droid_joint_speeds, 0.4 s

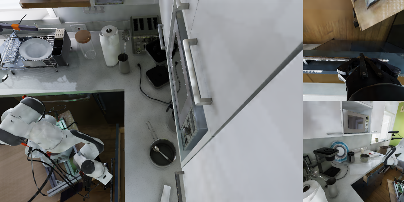R joints -39 -1 -18 -161 19 167 -49, 214 -339 -75, 12 -6 -99, 44 90 0, 0. Camera 358 -620 1315, 25 39 -89, 85 -52 1

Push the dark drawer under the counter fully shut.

[0.06, 0.24, 0.24, 0.29, 1.70, 0.16, -1.33, 1.00]
